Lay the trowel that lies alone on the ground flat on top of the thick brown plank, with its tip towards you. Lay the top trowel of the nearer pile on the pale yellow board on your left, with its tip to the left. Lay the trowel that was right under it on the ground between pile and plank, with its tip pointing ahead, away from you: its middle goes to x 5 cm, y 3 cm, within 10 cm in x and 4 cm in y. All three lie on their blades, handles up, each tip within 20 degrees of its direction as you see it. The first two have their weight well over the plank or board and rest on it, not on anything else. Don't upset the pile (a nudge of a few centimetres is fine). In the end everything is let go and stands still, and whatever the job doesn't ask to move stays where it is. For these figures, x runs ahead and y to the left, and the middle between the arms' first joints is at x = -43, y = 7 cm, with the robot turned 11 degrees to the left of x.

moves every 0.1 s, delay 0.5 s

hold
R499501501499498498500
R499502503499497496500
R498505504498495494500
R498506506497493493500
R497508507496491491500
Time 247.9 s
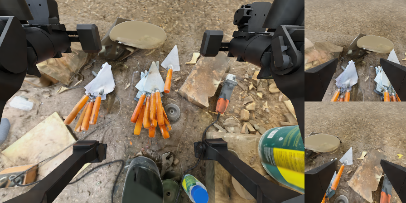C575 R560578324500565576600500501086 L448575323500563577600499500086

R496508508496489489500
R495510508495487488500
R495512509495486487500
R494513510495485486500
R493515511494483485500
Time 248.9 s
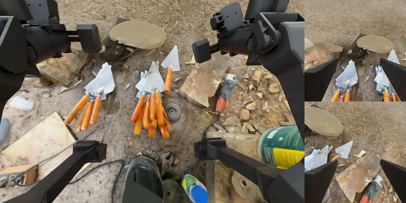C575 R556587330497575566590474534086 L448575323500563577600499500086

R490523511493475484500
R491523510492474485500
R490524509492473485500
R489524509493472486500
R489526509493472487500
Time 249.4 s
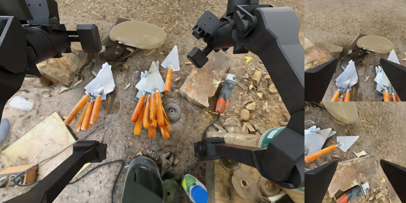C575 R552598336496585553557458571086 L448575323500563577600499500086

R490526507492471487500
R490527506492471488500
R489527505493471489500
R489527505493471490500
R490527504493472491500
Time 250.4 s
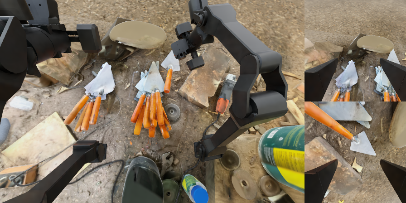C575 R542623342495597524460476588086 L448575323500563577600499500086

R493521499494478496500
R493519499495480497500
R494518498495482498500
R495516498496483498500
R496514498496485498500
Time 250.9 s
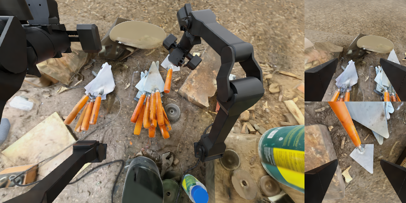C575 R538637342497600509420492560086 L448575323500563577600499500086

R497511499497488499500
R498508499498491499500
R498506499498493499500
R499503500499496500500
hold
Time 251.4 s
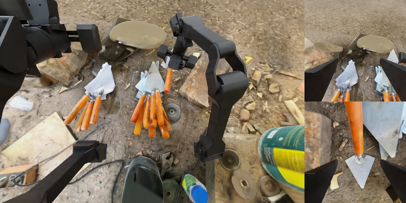C575 R535645341499600500406499535086 L448575323500563577600499500086

hold
hold
hold
hold
R500506501500500500474 L504504499498500500460
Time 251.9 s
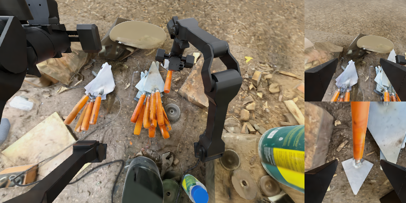C575 R534649340500600497403501523086 L448575323500563577600499500086

R500511501500500500474 L509507498496500500460
R501514501500500500488 L511509498496500500460
R501514500500500500509 L510509498496499500481
R500514500 L511510498495499500500
R499514500 L511511498495499500500
R500514500 L511509498496500500500
R500514500 L510509498496500500500
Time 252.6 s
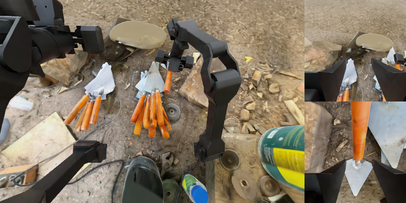C575 R534651341500600497403500523057 L451577323501566575600499500038

R500512500 L511510497495500499500
R500510500 L511510498495499499500
R500506500 L511508498496499500500
R500505499 L510509498496500500500
R500503500 L510509497495500500500
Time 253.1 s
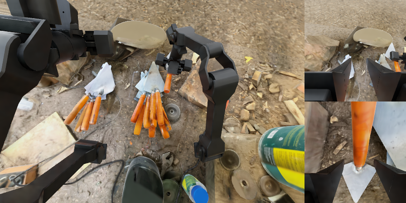C575 R534658341500600497403500523060 L456582322500571570600499501030

R500502500 L510509497495499500500
R500501500500500500460 L511509498496499500500
R500501499500500500460 L511509498496500500500
R500501499500500500460 L511509498496500500500
R500500500500500500476 L510509498495499500500
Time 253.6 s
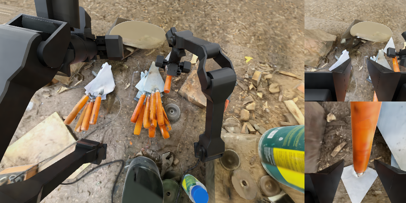C575 R534662341500600497403500523060 L461586320500577564600499501030

R500497500500500500479 L511510498495499500500
R500494500500500500479 L511509498496500500500
R499495500500500500479 L507505498
R501493501 L506504499498500500500
R502491500 L507506499497499500500
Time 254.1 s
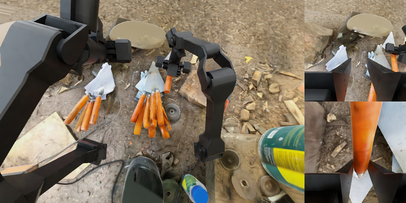C575 R535662341500600497403501523022 L467591319500581558600499502030

R502491500 L506506499497499500500
R502491501 L503503499
R502491500
R502491500
R502492501
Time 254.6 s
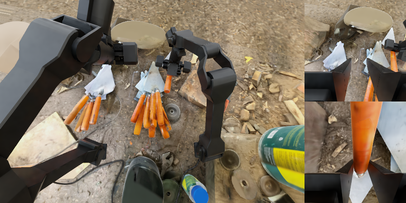C575 R535660340500600496403501523022 L471595318499585553600499502030

R501492501
R501492500
R502493500
R501494500
R502494500
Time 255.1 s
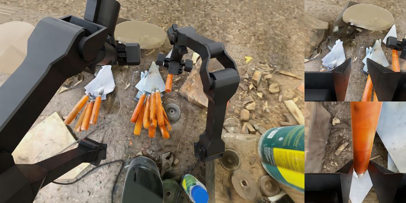C575 R535656340500600496403501523022 L472596318499586552600499503030

R501494501
R501494501
R501494501
R501495501
R501495501
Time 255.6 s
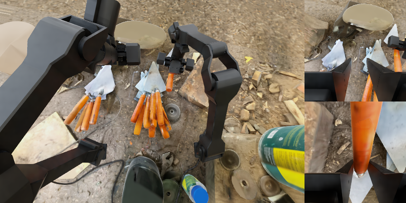C575 R536654339500600496403501523022 L472596318499586552600499503030

R501495501
R501494500
R501493501
R501494500
R501496501
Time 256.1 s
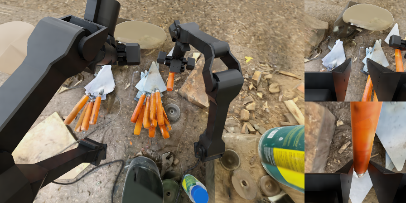C575 R536652339500600496403501523022 L472596318499586552600499503030

R501497501
R501498501
hold
hold
hold
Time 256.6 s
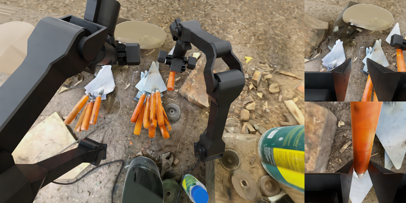C575 R537650339500600496403501523022 L472596318499586552600499503030

hold
hold
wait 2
R503496500500505500490 L504504499498500500500
R507492501500509500490 L508508498496500500500
R509488502500511500490 L511509498496500499500
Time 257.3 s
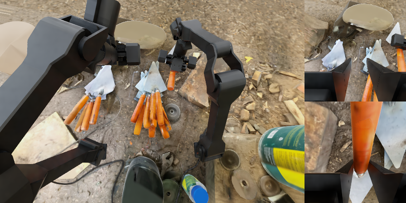C575 R537649339500600496403501523022 L472596318499586552600499503030

R510488502499511500490 L511509498496500499500
R509489502500511500490 L511509498495500500500
R510489502500512500490 L511509498495500500500
R510490502499511500490 L511509497496500500500
R509489502499511500490 L511509498496500499500
R509489502499511499490 L511509498496499499500
R510490502499511499490 L511509498496499500500
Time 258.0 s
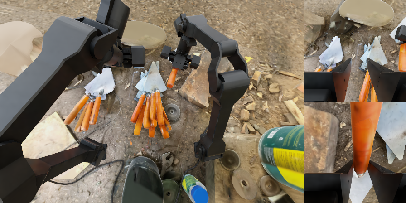C575 R541645340500600496407501537022 L477600317499589546600499503030

R511490502500511500490 L511509497496500500500
R511491502500511500490 L511509497495500500500
R512492503500511500490 L511508498495500499500
R512493503499511500490 L511509498495500500500
R511496502499516500490 L511509497496500500500
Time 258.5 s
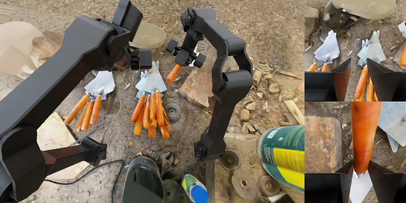C575 R546639341500600495417503556022 L483605316499592538600499504030

R510497501499519500490 L511509497496499500500
R509498502499521501490 L511509498496500499500
R508498502499521501490 L511509498496500499500
R509498502499521501490 L511509498495500500500
R510499501499520501490 L512508498495500500500
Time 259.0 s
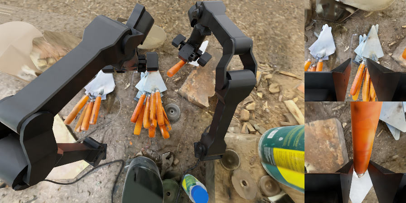C575 R551635342499600494428503570022 L487609314499595531600499504030

R511499502499520501490 L511509498496499500500
R511500502499521501490 L511510497496500499500
R511500502499521501490 L511509497496500499500
R511500502499520501490 L512509498495500500500
R512500503499521501490 L511508498495500500500
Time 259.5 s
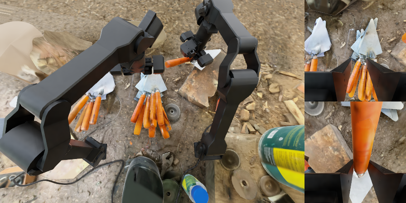C575 R556634343496600493460505592022 L493614313499597523600500505030

R511501502499521501490 L511509498496500500500
R510500502499521501490 L511509498496500500500
R511500502499520501490 L511509497496499499500
R512500503499520501490 L511509497495499499500
R512501502499521501490 L511509498495500500500
